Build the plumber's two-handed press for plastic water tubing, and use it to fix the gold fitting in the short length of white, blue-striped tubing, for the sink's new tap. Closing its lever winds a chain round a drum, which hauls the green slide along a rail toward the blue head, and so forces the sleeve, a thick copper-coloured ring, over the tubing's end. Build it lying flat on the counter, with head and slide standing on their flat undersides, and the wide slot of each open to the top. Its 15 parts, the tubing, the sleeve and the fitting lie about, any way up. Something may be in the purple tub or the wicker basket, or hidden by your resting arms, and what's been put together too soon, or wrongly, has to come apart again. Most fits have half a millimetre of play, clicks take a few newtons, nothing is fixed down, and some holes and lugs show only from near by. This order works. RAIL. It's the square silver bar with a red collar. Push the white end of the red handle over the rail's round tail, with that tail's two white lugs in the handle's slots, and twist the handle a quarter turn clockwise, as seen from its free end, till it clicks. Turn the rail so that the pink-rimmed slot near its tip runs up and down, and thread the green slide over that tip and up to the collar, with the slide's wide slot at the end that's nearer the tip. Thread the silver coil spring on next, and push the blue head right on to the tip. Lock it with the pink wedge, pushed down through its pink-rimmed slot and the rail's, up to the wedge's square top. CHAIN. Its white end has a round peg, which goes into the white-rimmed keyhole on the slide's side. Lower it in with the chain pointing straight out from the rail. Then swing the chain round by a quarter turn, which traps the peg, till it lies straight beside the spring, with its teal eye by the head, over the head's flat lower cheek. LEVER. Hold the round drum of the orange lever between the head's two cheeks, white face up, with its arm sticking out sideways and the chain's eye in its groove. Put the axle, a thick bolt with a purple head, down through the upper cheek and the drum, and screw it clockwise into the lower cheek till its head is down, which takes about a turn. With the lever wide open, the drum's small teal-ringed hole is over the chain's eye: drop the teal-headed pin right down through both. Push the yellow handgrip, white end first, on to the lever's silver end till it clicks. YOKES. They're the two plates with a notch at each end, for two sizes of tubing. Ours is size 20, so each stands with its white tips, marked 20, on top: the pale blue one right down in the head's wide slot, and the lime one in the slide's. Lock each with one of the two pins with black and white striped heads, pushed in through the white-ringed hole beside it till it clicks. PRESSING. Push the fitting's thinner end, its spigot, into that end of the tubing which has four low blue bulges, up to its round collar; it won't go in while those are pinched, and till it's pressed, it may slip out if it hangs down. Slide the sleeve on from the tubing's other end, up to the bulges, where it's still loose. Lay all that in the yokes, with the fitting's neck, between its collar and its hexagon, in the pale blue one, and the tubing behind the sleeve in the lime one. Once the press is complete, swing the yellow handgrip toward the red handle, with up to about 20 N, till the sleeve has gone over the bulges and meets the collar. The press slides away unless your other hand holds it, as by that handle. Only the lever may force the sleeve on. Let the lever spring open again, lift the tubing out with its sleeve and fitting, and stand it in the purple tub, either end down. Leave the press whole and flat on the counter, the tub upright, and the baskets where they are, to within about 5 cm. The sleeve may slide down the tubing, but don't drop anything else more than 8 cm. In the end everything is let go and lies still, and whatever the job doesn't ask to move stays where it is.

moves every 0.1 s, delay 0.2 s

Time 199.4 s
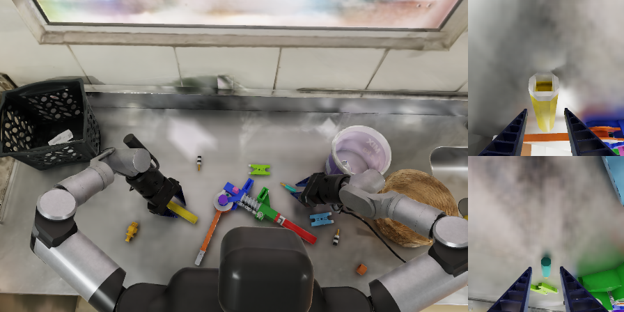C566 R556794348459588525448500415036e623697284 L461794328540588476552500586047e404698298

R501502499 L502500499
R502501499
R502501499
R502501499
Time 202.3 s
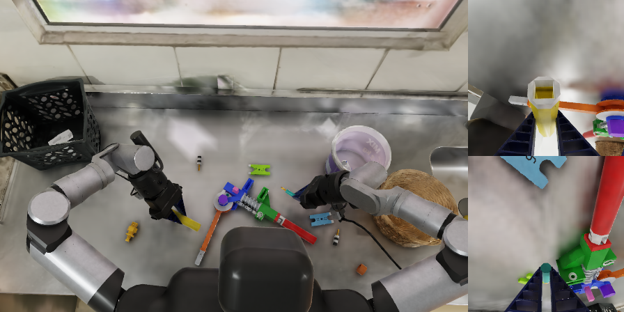C566 R553780334462592506434477429011e623689282 L466777312537582456545526585024e404693297

R487482459474517495491e494500509 L502471437478507510490e503505504
R488483462474518494491e494503511 L497474438480512510490
R485485468475519494491 L490482443485519508490
R486487473476520493491 L485490448489524505490
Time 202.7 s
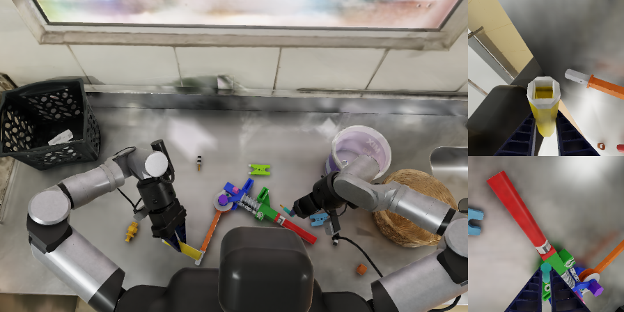C566 R549773318465592482418461458011e621687284 L467766290523570432543555571024e405693298

R483488482477521493491 L483501458495528500490
R482491487477522492491 L483509467498530496490
R476494497478523493491 L487517478502531491490
R472496504478524494490 L491523485504530487490
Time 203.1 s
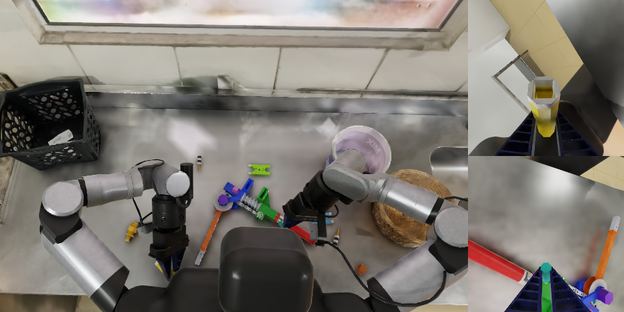C566 R541768307463583459408462506011e615688292 L460765269489562422564564542024e411695304

R466498514479525496490 L498526491504529483490
R461499522480526498490 L502527495504528481490
R456502531480527500490e476525522 L508528499505526480490
R454504537481527501490e474529521 L512528501505525479490
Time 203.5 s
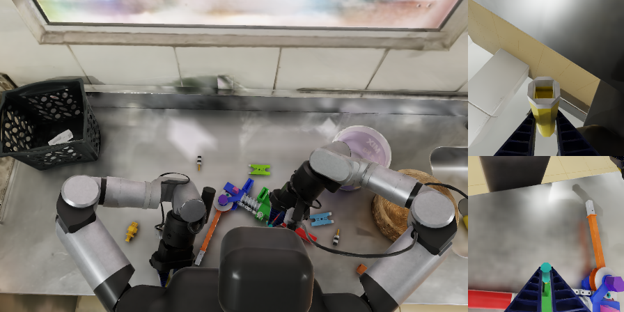C566 R527766312450571450417476550012e607693301 L458776266473571435589544512024e417700309

R453505541482526503490 L516527502505525479490e507521505
R453507544484525504490 L518526502505524479490e506522503
R461509539487521504490 L519522501504519482490
R468508533490517504490 L516517501504515486490
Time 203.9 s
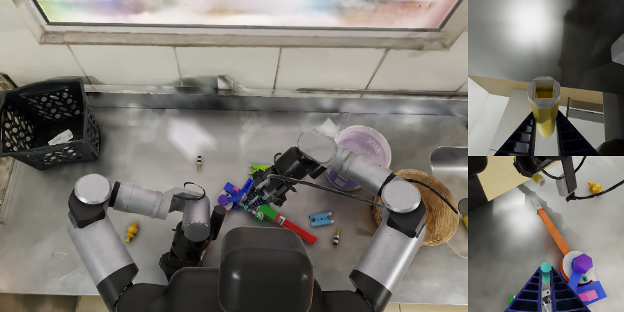C566 R509769329429556456443491581012e597703309 L464788268476584451597515479024e421706311

R479507524493511503490 L512512501503511490490
R486505516496507502490 L508508500501507493490
R493502508498504501490 L504504499500503497490
R496499502 L501501498
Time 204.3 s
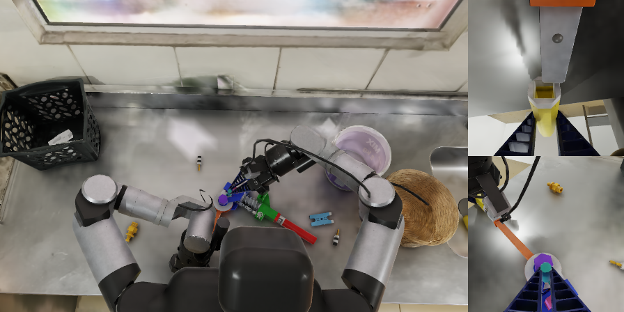C566 R500772339420549464458498591012e589710312 L469794269483589458593501463024e422710312

R497498500
R497498500
R497498499
R498497499
R499498500
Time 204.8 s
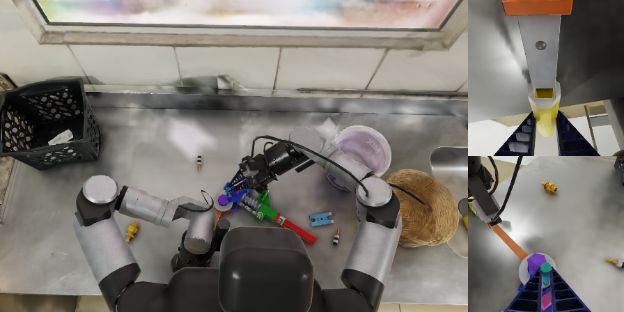C566 R499773340420548465460499591012e589711312 L469794268483589458593500463024e423711312

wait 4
R499501499
R499503499
R499505500
R500507500500499500490
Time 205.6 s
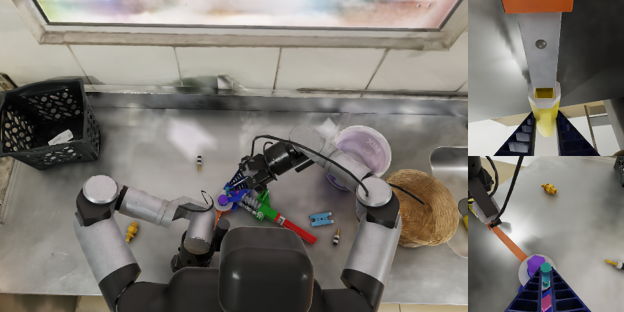C566 R499772340420548465459499591012e588711312 L469794268483589458593500463024e423711312

R501507500
R501507500
R501506500
R501505500
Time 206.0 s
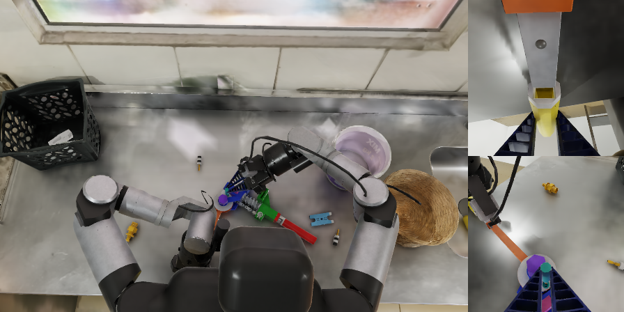C566 R498774340420547464459499591012e587712312 L469794268483589458593500463024e423711312

R502504500
R502503500
R501503500
R501502500
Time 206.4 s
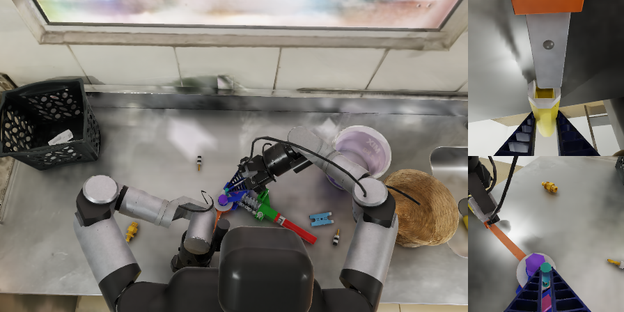C566 R498775340419547464459498591012e587713312 L469794268483589458593500463024e423711312

R501502499
hold
hold
hold
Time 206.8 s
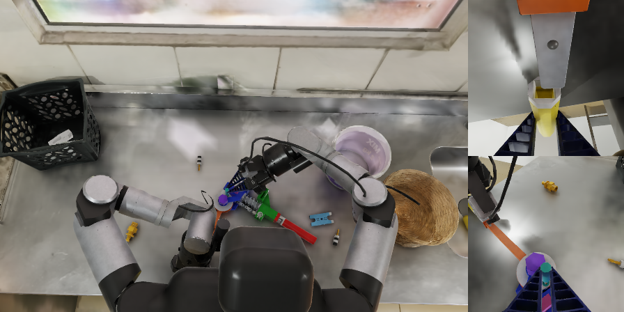C566 R498775340420548464459498591012e587713312 L469794268483589458593500463024e423711312

hold
hold
R501500500
R502500500
R502500500
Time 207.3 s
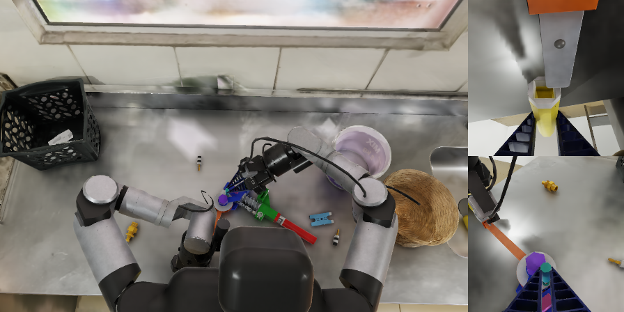C566 R499775340420548464459498591012e587713312 L469794268483589458593500463024e423711312

hold
hold
hold
hold
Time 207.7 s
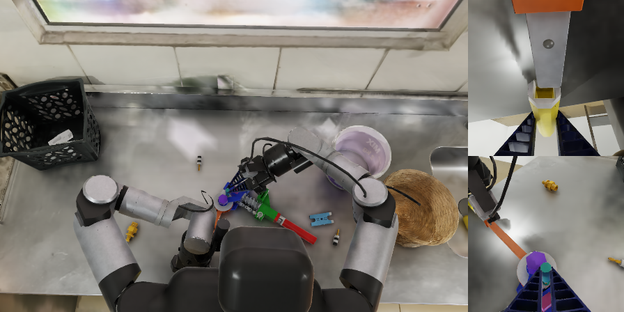C566 R499775340420548464459498591011e587713312 L469794268483589458593500463024e423711312

hold
hold
hold
hold
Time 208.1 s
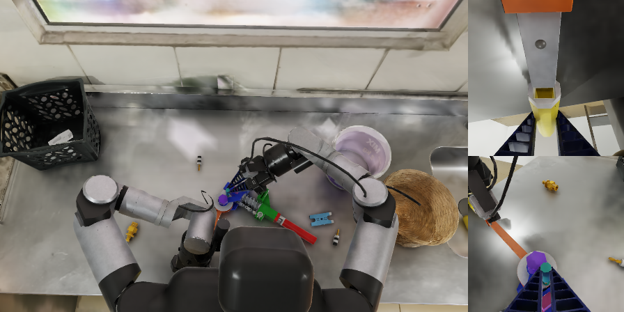C566 R499775340420548464459499591011e587713312 L469794268483589458593500463024e423711312

hold
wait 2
R500502501
R500503500
R500507500
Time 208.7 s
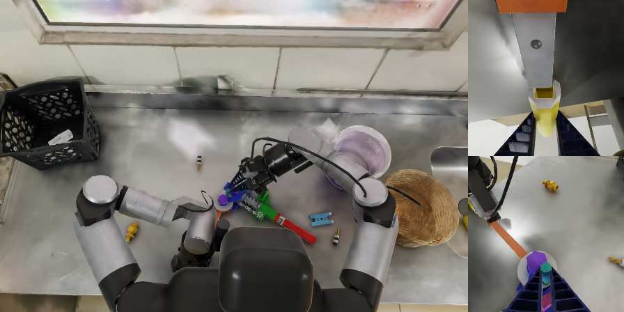C566 R499775340420548464458499591011e587713312 L469794268483589458593500463024e423711312

R499509500
R499510500
R499509500
R499507500
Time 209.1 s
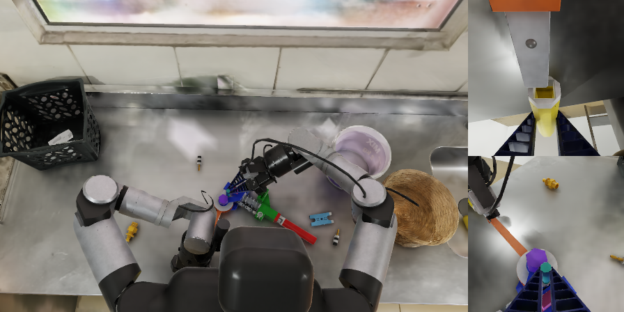C566 R499778340420548464459498591011e587715312 L469794268483589458593500463024e423711312

R499505500
R499503500
hold
hold
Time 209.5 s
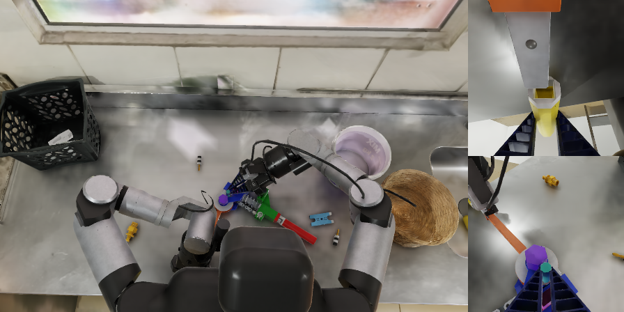C566 R499780340420548464459499591012e586716312 L469794268483589458593500463024e423711312

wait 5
L500499502
L500499503500501500490
L500499507
L500499509500502500490
L501500509
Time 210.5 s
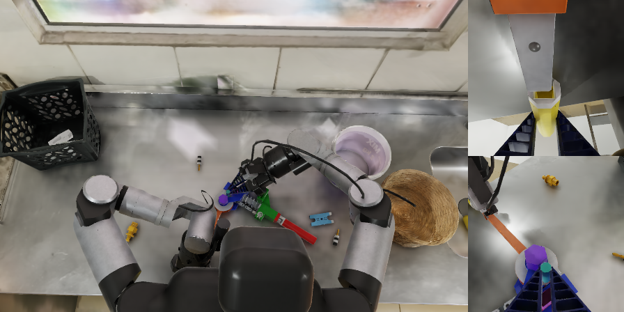C566 R499780340420548464459499591012e586716312 L469794269482589457593500462024e423711312

L501500507
L501499506
L502499506
L502500506
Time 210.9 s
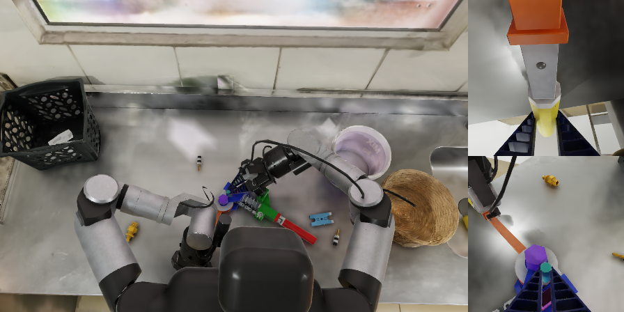C566 R499780340420548464459499591012e586716312 L470793271482589457592500461024e423711312

L501500505
L501500505
L501500505
L501500505
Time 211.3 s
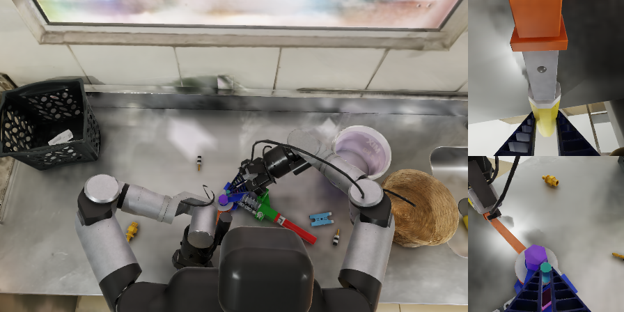C566 R499780340420548464459499591012e586716312 L470793271482588456592500461024e424711312

L501500505
L502500504
L501500504
L501500503
L501500503
L501500503
L501500503
L501500503
L501500503
L501500503
L501500503
L501500503
L502500505
L503500507
L504501510
R500501497 L505501512
R500501496 L506501514
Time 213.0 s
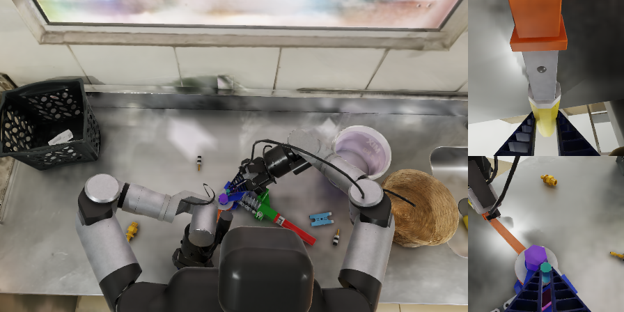C566 R499780341419548465460498591012e586716312 L470793272481588456592500461024e424711313

R500501495 L506501515
R500501493 L507501517502499499490
R499501492 L508501518503499498490
R498501490 L509501520504499498490
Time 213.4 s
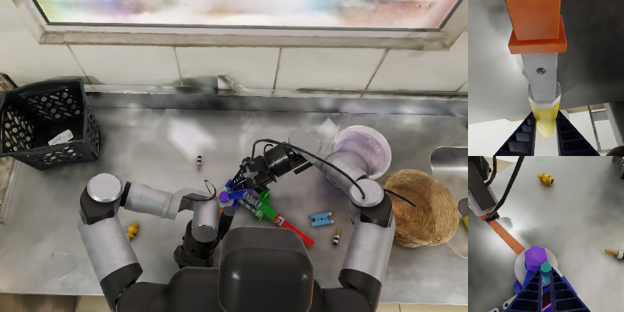C566 R500780343419548467461497592011e586716312 L470793274480587454592500461024e425711313

R498501488498497500491 L509501521504499498490
R498501487498497500490 L510501521504499498490
R497501485498496500490 L510501521505499498490
R496501483497495500490 L509501520505500498490
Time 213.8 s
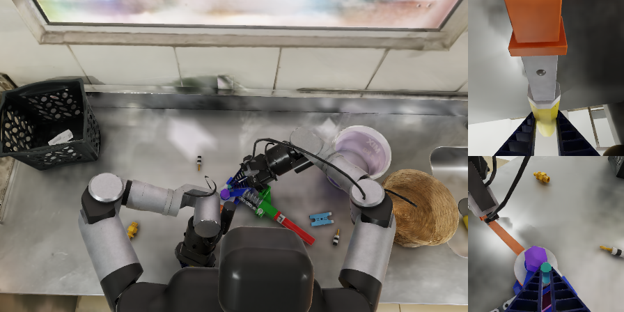C566 R501780345418549470463496593011e586716312 L471793276480586453592500461024e426711314

R495501481497495501490 L509501519505500498490
R495501480497495501490 L509502518505499498490
R495501479496495501490 L508502517505499497490
R495501479496494501490 L508501516505499497490
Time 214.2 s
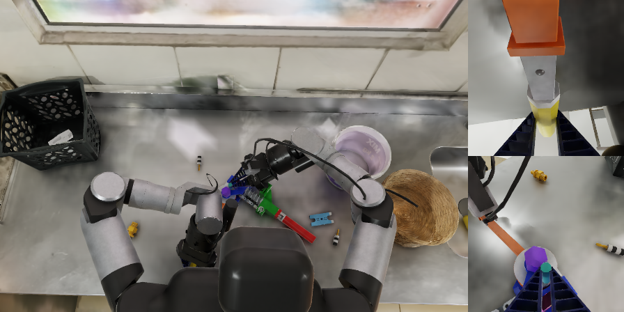C566 R501780346418550471464495593011e587715312 L472793278479586454592501460024e427711314

R495501479496494501490 L508501516505499498490
R494501479496494500490 L507502515505498498490
R494501478496495500490 L507502515505499498490
R494501478496495501490 L507502515505499497490
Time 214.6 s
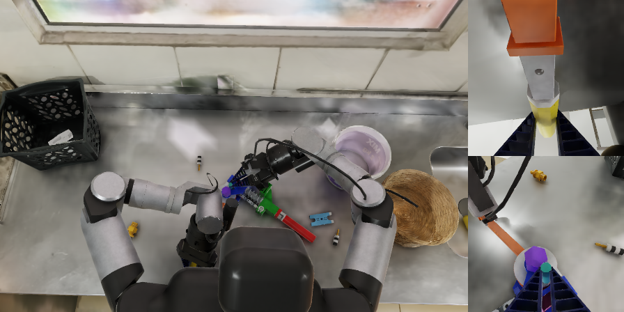C566 R501780346418550471464495593011e587715312 L472793278479586454592501460024e427711314

R494501478496494501490 L507502515505499497490
R494501478496494501490 L507502515505499498490
R494501478496494501490 L508502515504499498490
R494501478496494501490 L508502515504499498490
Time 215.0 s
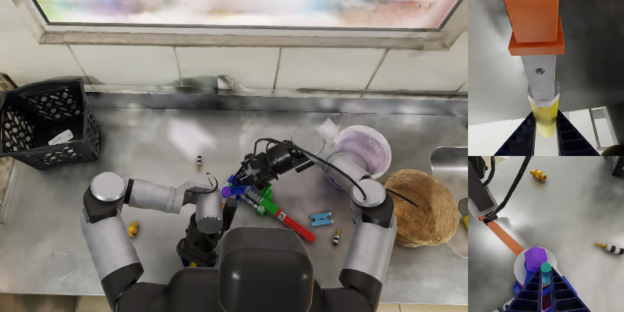C566 R501780346418550471464495593011e587715312 L472793278479586454592500460024e427711314

R494501478496494501490 L507502515505499497490
R494502478496494501490 L507502514505499497490
R494501478496495501490 L507502514505499498490
R494501478496495500490 L507502514505499498490
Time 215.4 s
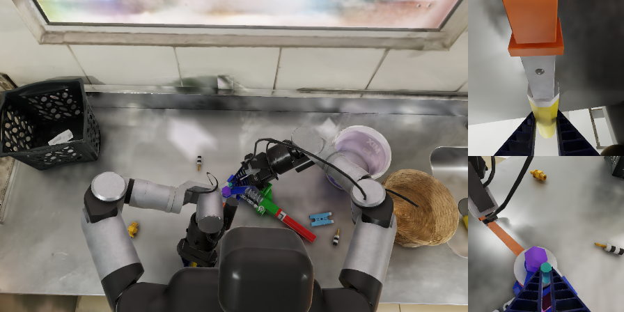C566 R501780346418550471464495593011e587715312 L472793278480586453592500460024e428711314

R494501478496494500490 L507502514505499498490
R494502478496494501490 L506502514505499498490
R495502478496494501490 L506502514505499498490
R495501478496494501490 L506502514505499497490
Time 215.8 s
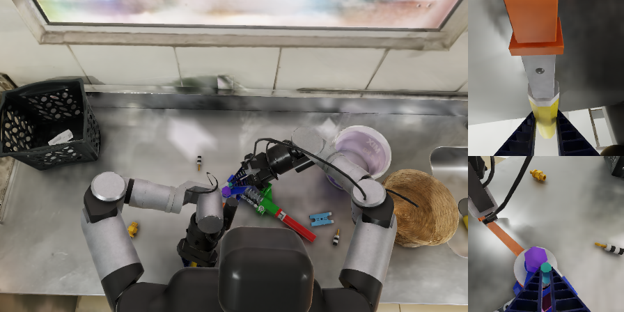C566 R501780346418550471464495593011e587715312 L472793278480586454592500460024e427711314

R494501478496494501490 L506502514505499497490
R494502478496495500490 L507502514504499498490
R494502478496495500490 L507502514504499498490
R495501478496494501491 L507502514505499498490
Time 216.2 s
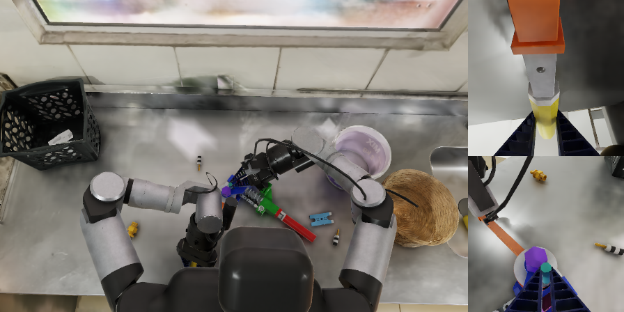C566 R501780346418550471464495593011e587715312 L472793278480586454592500461024e427711314

R495501478496494501491 L506502514505499498490
R495502478496494501490 L506502514505500498490
R495502478496494500491 L506502512504499498490
R494501478496494500490 L507502511504498498490
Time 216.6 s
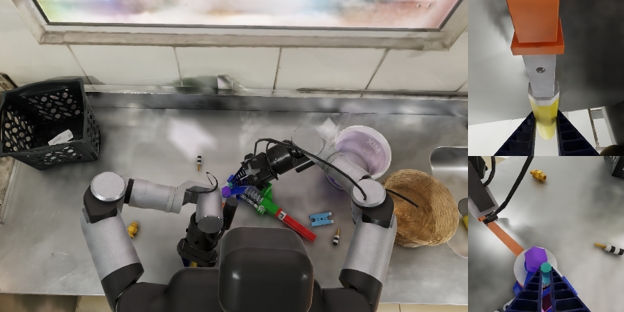C566 R501780346418550471464494593011e587715312 L472793278480586454592500461024e427711314

R494502478496494500490 L507502511504498498490
R495502478496494501491 L506502511504498498490
R495502478496494501491 L506502512504499498490
R495502478496495501491 L506502512504499498490
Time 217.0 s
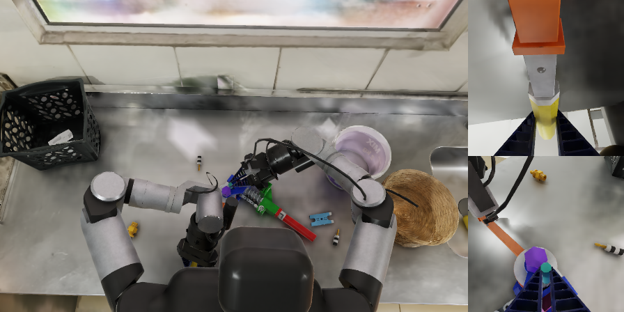C566 R501780346418550471464494593011e587715312 L473793278480586454592501461024e427711314

R495502478496495500491 L506502511504499498490
R495502478496495500491 L506502511504499498490
R495502478496494500491 L506502511504499498490
R495502478496494501491 L506502511504499498490
